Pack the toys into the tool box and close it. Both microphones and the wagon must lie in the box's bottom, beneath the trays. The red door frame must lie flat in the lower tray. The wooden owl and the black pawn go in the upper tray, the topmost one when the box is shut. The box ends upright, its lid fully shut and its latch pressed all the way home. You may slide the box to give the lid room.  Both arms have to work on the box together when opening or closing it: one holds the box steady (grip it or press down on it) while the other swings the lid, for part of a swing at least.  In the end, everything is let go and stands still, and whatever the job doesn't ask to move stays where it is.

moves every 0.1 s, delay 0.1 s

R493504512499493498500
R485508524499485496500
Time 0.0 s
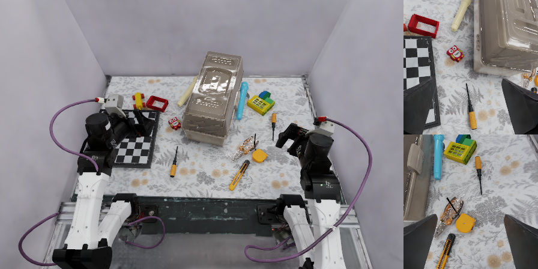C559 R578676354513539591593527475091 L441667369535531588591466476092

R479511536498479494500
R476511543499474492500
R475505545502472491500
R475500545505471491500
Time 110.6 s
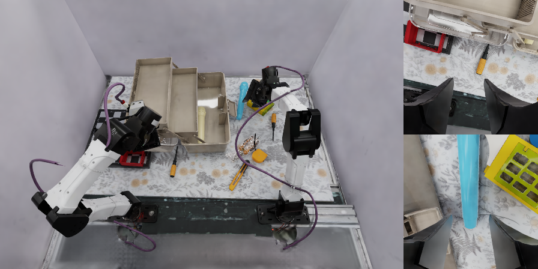C559 R551716427476579557588542479051 L444676350491579560597493524044

L459517486495498506500
L457517489496499505500
L459517494496500504500
L465516500496502504500
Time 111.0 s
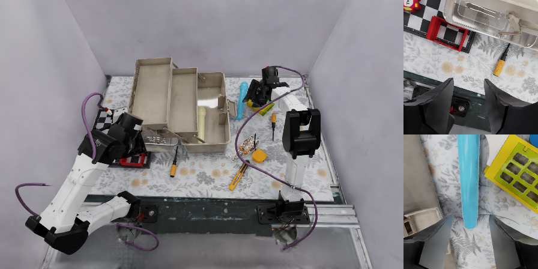C559 R551716427476579557588542479051 L429680345484579559595496532044

L468516511496503503495
L470516520497505502495
L471517525498505502500
L472517532499506501500
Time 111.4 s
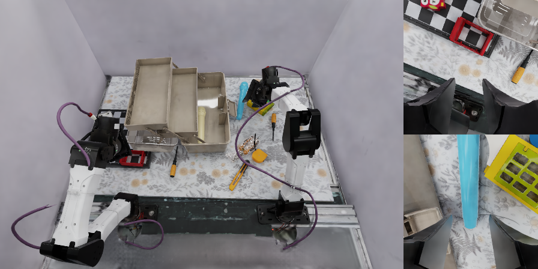C559 R551716427476579557588542479051 L415684346477580555592500539039

L474516538500507501500
L472517543501507501500
L479514537501506501500
L478513537502506500500
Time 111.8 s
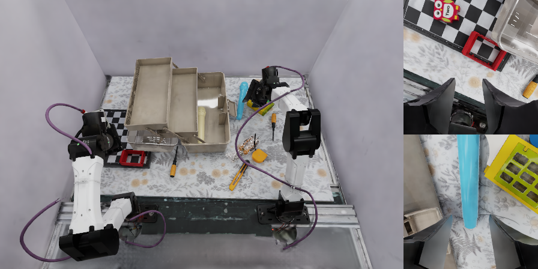C559 R551716427476579557588542479051 L406689354476581553592501539039

L476512539503505500500
L469514541504502500500
L474514536503502500500
L475514537503503500500
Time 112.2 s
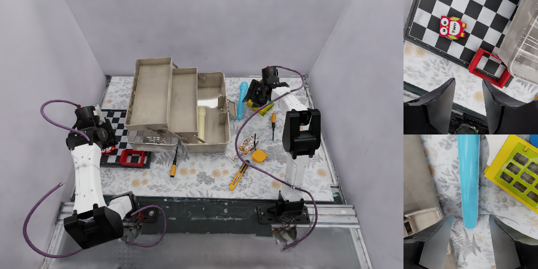C559 R551716427476579557588542479051 L399692361476581553592501540039

L473514538503502500500
L467516541503501500500
L472512536503501501500
L471508538505501501500
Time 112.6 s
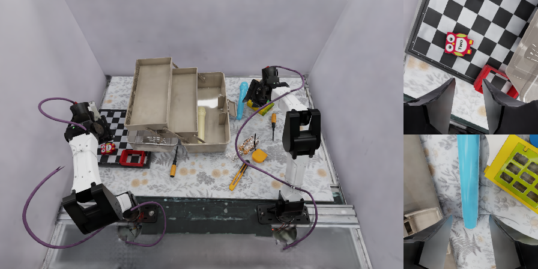C559 R551716427476579557588542479051 L392699368475582551591501542039

L470505540506501502500
L463506544506500502500
L468504540506501502500
L468504540506501502500
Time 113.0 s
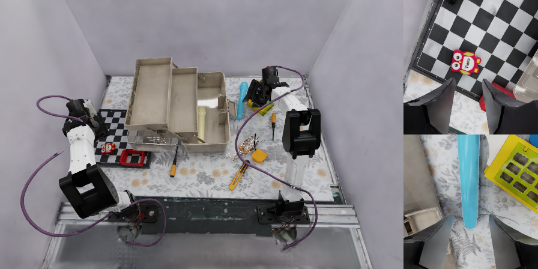C559 R551716427476579557588542479051 L383703376474582551590501544039

L467503541506501502500
L463505544506500502500
L467506539505500501500
L471505534505500501500
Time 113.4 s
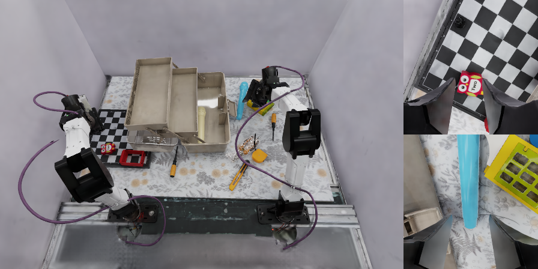C559 R551716427476579557588542479051 L375706384472581551589501546039

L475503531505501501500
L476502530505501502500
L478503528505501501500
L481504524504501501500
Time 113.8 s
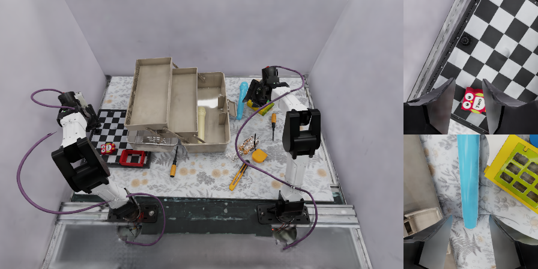C559 R551716427476579557588542479051 L370707389471581552588501548039

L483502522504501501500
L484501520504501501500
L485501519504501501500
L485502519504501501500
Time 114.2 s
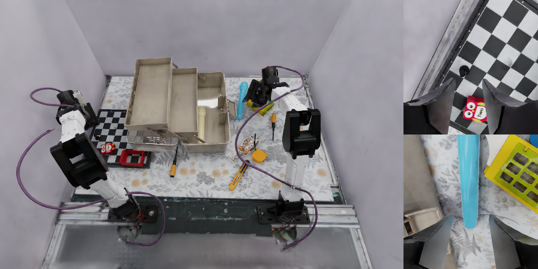C559 R551716427476579557588542479051 L368708392470580552588501548039

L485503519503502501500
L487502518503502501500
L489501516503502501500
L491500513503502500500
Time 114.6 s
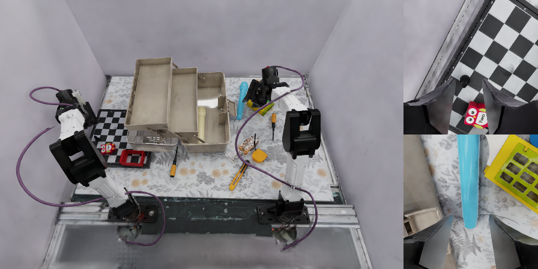C559 R551716427476579557588542479051 L366709394470580552587501549039

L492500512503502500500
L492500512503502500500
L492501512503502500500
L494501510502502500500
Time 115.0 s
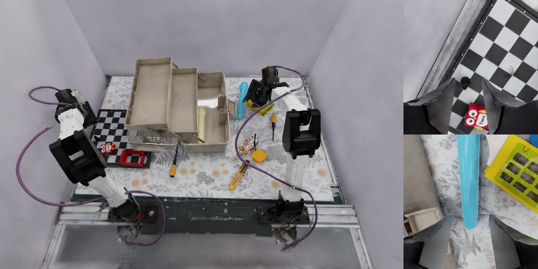C559 R551716427476579557588542479051 L365709395470580553588500548039

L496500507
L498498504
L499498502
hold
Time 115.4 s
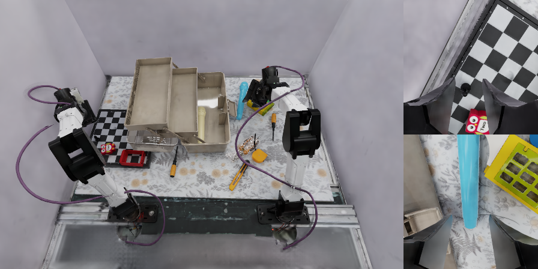C559 R551716427476579557588542479051 L364709397471579555588500547039

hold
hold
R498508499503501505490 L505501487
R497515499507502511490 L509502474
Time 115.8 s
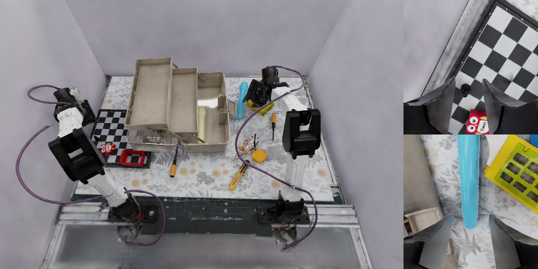C559 R551716427476578558588543479049 L364709397471579555588500547039

R493523501507502511492 L513502464
R490523505506501510500 L516500460
R491514514506501507500 L514494468
R491516514505500505500 L510495481
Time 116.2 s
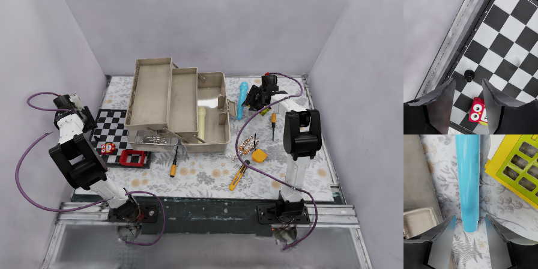C559 R549720427471572563584551481041 L366709388471579554588500548039

R490525507500500503500 L508500489
R491532502497500502500 L506503493
R493533499496500502500 L506505493
R493530497496500501500 L506505492
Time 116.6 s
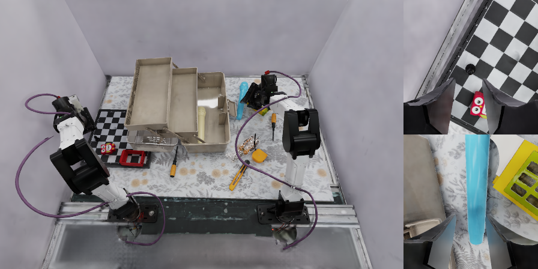C559 R547721430470569565583553482041 L367708387471578555588500547039

R494529497496500501500 L506505492
R494530496496500501500 L505503493
R496533496495500500500 L503498497
R497532495495500500500 L501496499
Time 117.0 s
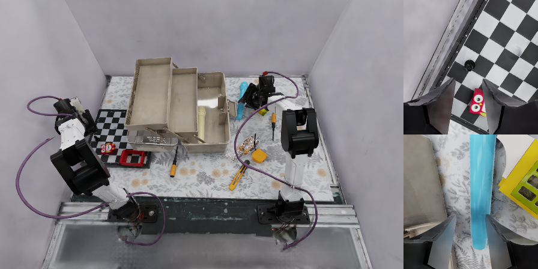C559 R546722431469568566583554483041 L368710385471579554588500547039

R498530494495500500500
R500527494496501500500
R501525494496501500500 L501502499
R501525494495501500500 L501502499
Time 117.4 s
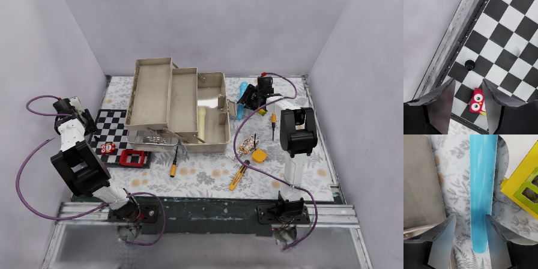C559 R545724431469568566582554483041 L368709385471578555588500547039

R501523494495501500500 L501502499
R501523494496501499500 L501502499
R501522494496500499500
R501517495496500499500
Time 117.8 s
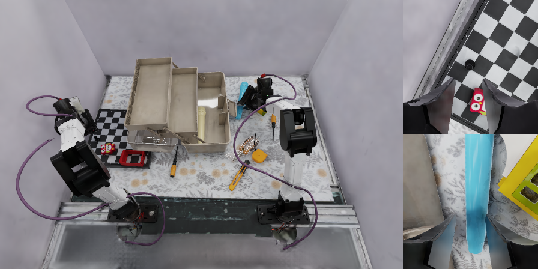C559 R545728430469570564582554481041 L368709385471578555588500547039

R501508498
hold
R500496501
R500496501
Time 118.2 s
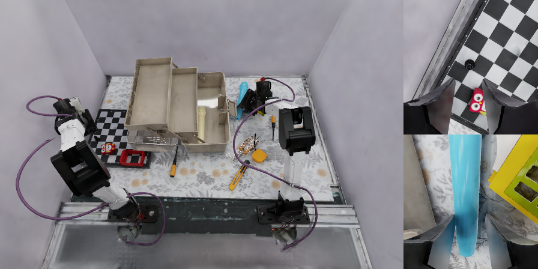C559 R545731429469572563582553480041 L368709385471579555588500547039

R500496501
R500496501
R500496501
R500496501
R500496501
R500496501
R500496501
R500496501
R500497501
R500497501
R500497501
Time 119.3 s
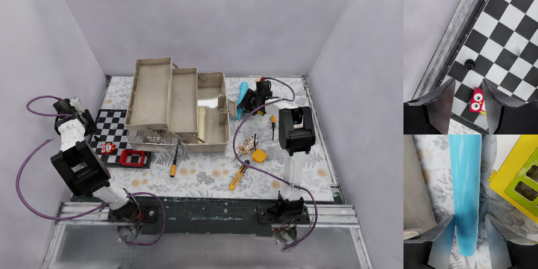C559 R545731429469572562582553480041 L368709385471579555588500547039

R500497501
R500497501
R498500501501500500494 L499512502
R497502502501500500494 L498524504
R497502501501500500495 L496533507
R499503501 L493537511
R500503502 L492532512503499502500
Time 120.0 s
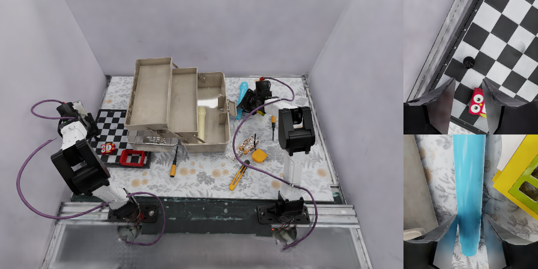C559 R544730429468572562583553481035 L369718383473581552588500547039

R501503502 L492527512504500503500
R501502502501501500465 L492514511504500503500
R501501501501501500465 L492505512504500503500
R501501501501500500470 L493500511504500503500
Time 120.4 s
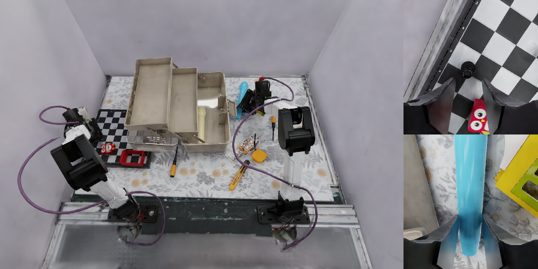C559 R543730429468572562583553481031 L368725384472581553588500547039

R501501501501501500470 L494500508503500502500
R501492501501500500470 L495501507502500502500
R501484501 L496502505
R507472499 L497502504
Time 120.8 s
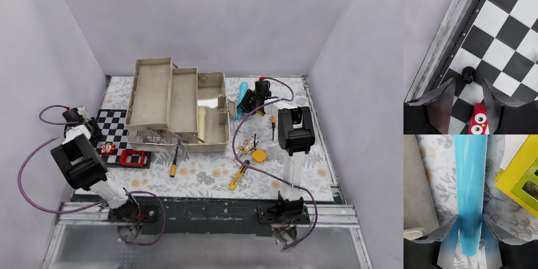C559 R543730429468572562583553481031 L367724386471579554588500547039

R513460497 L498501503
R517450492 L499500502
R522441490503500498490
R518453492503499498490
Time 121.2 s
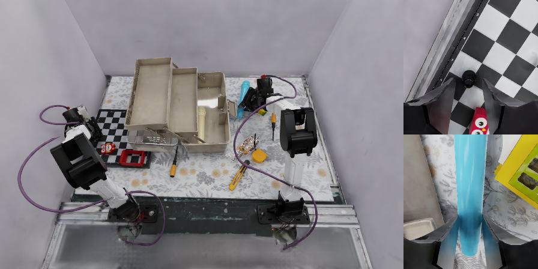C559 R547720427470573562583552479031 L367725386471578555588500547039

R505459486502497495490
R493466479501495493490
R486467471499495490490
R481461470500494489490
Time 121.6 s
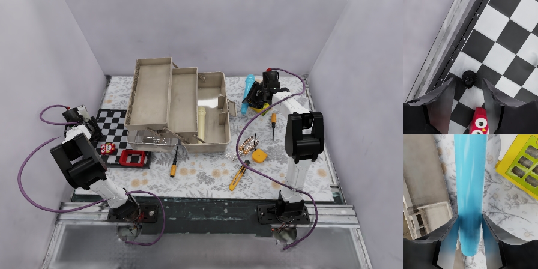C559 R547712423473574561585548480031 L367725386471578555588500547039

R479457470500494488490
R481457473501495487490
R491470480500497490490
R492475478499498489490
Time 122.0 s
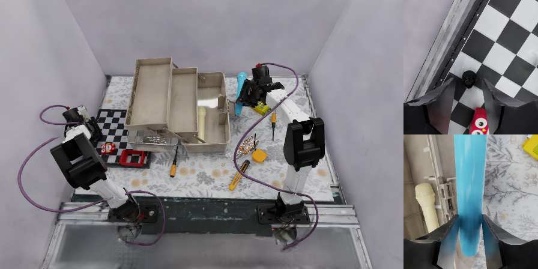C559 R536700415474576560591540488031 L367725386471578555588500547039

R491476476499498488490
R485472472499498486490
R487473478500497490490
R485474477501497490490
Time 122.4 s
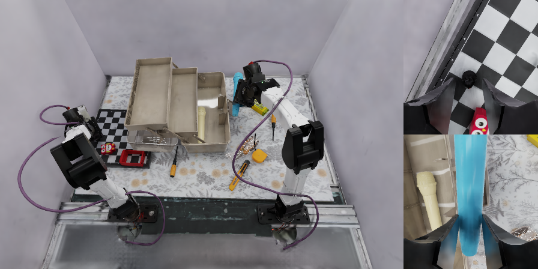C559 R529694408479580557595531492031 L367725386471578555588500547039

R485479476500498489490
R485482474500499486490
R477489472500498486490
R472498472499498486490
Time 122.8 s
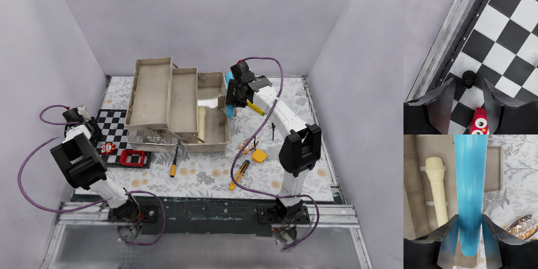C559 R522689403484581557598522497031 L367725386471578555588500547039

R477507475498500486490
R489509485498503489490
R494515492498504490490
R498518495498505491490
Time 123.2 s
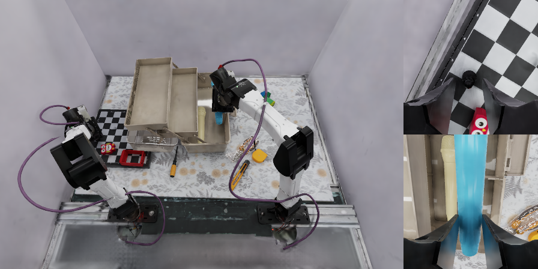C559 R512688395487582555599513503031 L367725386471578555588500547039

R495517495499504491490
R493515495499503492490
R492512495500502493490
R496510498500503494490
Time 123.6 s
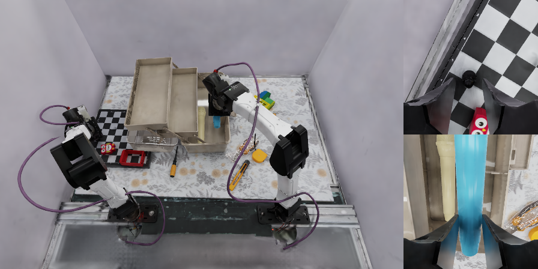C559 R508692392492584554600507504031 L367725386471579555588500547039

R498509499500503494490
R500509500500504495490
R500509500500503495490
R499510499500503494490
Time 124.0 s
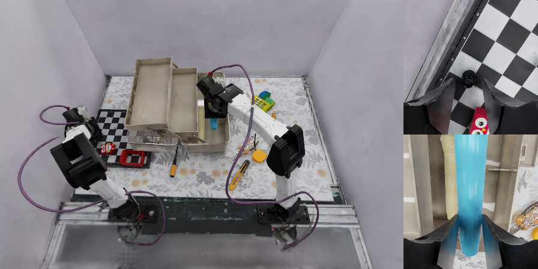C559 R507693391493583555600506504031 L367725386471579555588500547039

R501510500500503495490
R502509501499503495490
R505508502499504496490
R506507503500504496490
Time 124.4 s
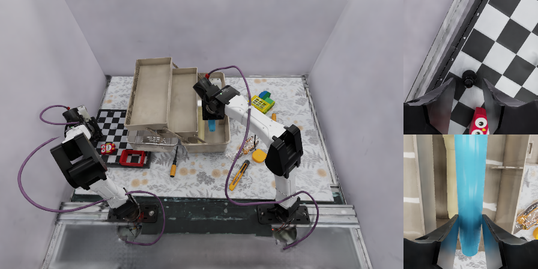C559 R504694390494584554600504505031 L367725386471579555588500547039

R507507503500504497490
R507507503500504497490
R506507502499503497490
R505506502499503497490
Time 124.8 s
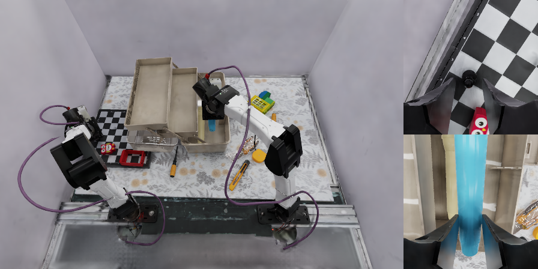C559 R505694391496583555600503503031 L367725386471579555588500547039

R504505501
R503501501
R501496501
R500495501
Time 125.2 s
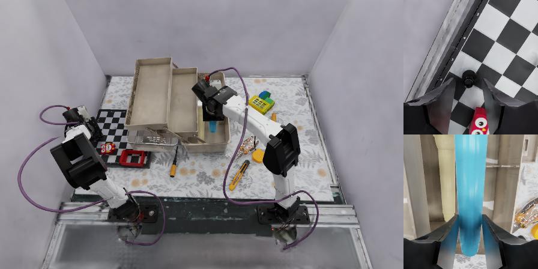C559 R506696390499584554600500501031 L367725386471579555588500547039

R500495501
R500496501
R500497501
R500498500
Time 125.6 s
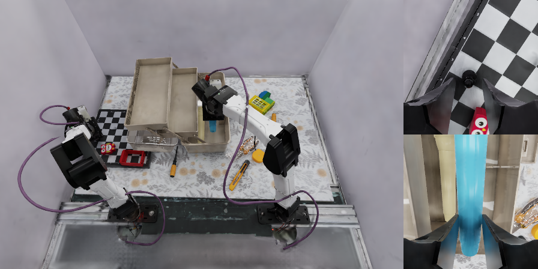C559 R506696391499584554600500501031 L367725386471579555588500547039

R500498500
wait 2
L500500500501500500461
L500500500500500500461
L500500500500500500475
L500500500500500500489
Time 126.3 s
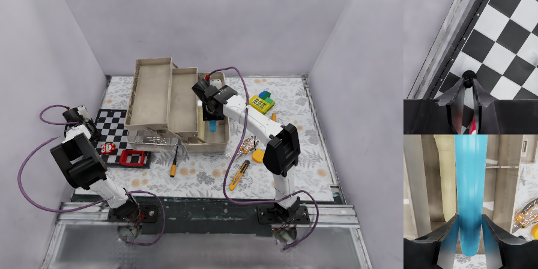C559 R506696391499584554600500501031 L367725386471579555588500547012

L500500500500499500489
L500500500500499500489
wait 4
L500491500
L500482500
L500470500
L501460499
R501511501 L505452498
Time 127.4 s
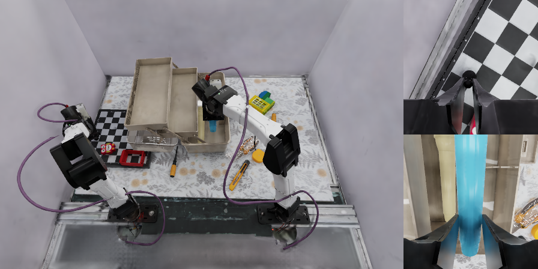C559 R506696391499584554600500501031 L366720387471579554588500547012

R502524502 L508446496
R502524502 L509458495
R502529503 L519463496500501499490
R498527505 L528468496
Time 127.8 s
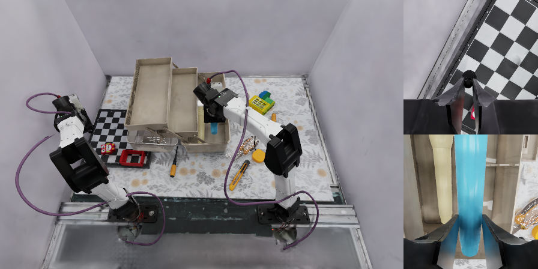C559 R508701390500585553600499500031 L366707388469577555588501547012

R497530505 L533465498499502498490
R498531503 L534458500
R497530504 L533455499501501499490
R496529504 L534457497
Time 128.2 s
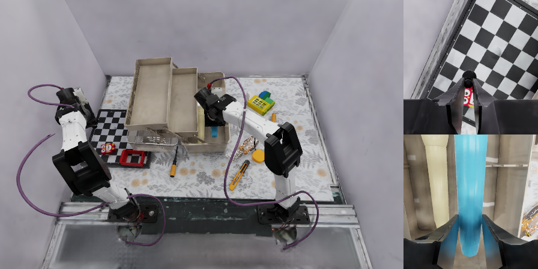C559 R508709391501585553600499500031 L376697390472578556590500544012

R496522504 L525470495
R496522503 L526471494499499499490
R497524503 L527470493499499499490
R498530501 L531463496
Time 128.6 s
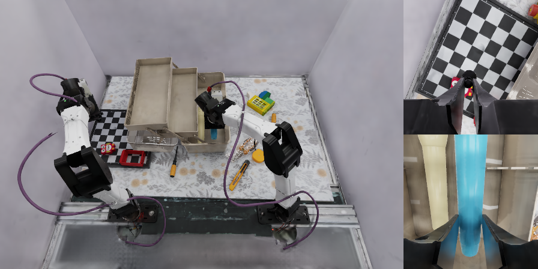C559 R507713391499584555600501500031 L383689390474579556590500543012

R499526500 L526469497
R498526501 L525469495500499499490
R497525501 L525471492499499499490
R497529501 L530465494
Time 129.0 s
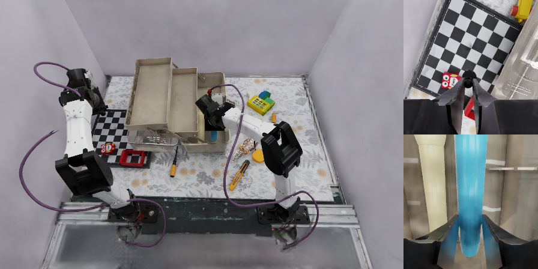C559 R507717392498583556600502500031 L392677392475578558591500541012

R499528499 L524474496
R499531498498499498490 L526480496498500499490
R500533498497499498490 L526485495496499498490
R500537498497499498490 L530481497496499498490
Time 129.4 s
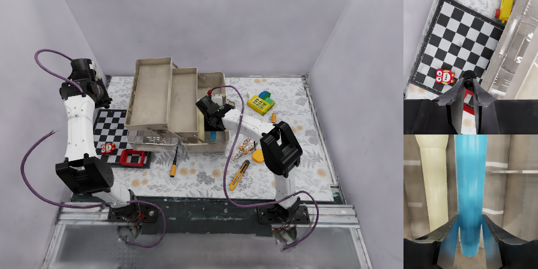C559 R507718392497582557600503500031 L399669392476577559592499539012

R500534497497499497490 L538481500497500499490
R500529497497499497490 L541486500497500499490
R500524497497499498490 L539493498496499499490
R495522497497499503490 L540501499496498499490
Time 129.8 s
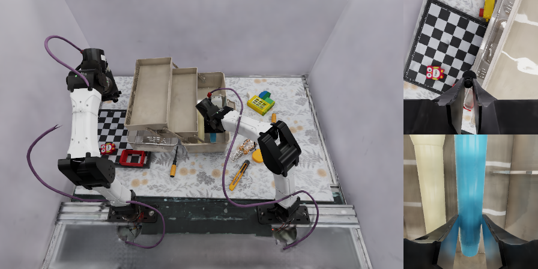C559 R507721392498583556600503500031 L413662395479576561594498534012

R490522497497498508490 L539505500496497500490
R487522496497498510490 L535507500497497500490
R482520495496498515490 L522520500498496500490
R477514496497498518490 L508530499499495500490
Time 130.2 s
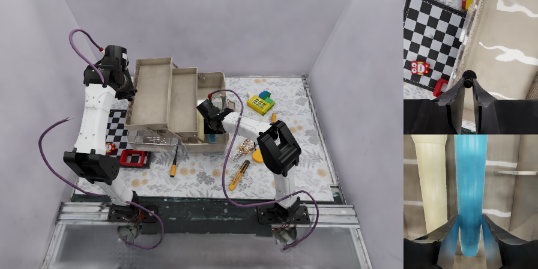C559 R505724392493583556600508500031 L426663396481578559595499532012

R478511497498499517490 L499531498499495501490
R478507497498499517490 L496525499502496501490
R479504497499498517490 L497513502506497500490
R479503497499498516490 L497511501507498500490
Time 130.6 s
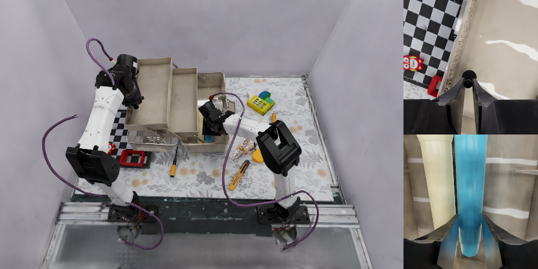C559 R501727392482582555597522500031 L427676395479581554594501534012

R481502497499498515490 L498509501506498500490
R484500498499498512490 L498505502505498500490
R485501497499498512490 L498504502504498500490
R486502496499498511490 L498504500504498500490
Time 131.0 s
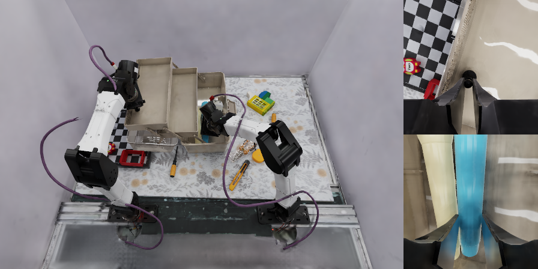C559 R498726392475580555595530500031 L427678395479580556594500534012

R486502496499498512490 L498507498503498500490
R485502496499498512490 L497508497503498500490
R485501497500498512490 L497506498503498500490
R486501497500497511490 L498506498503498500490
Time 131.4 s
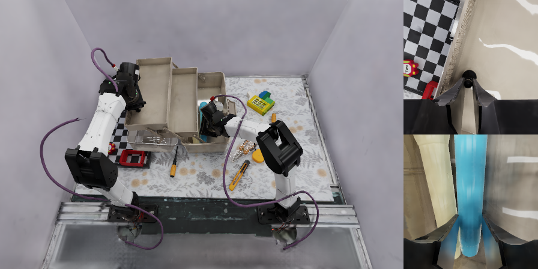C559 R495727392470578555593537499031 L427680396479579557594500534012

R489500497500497509490 L498506498
R491500497499497507490 L498505497
R493500497499498506490 L498506496
R494501497499498505490 L498506496
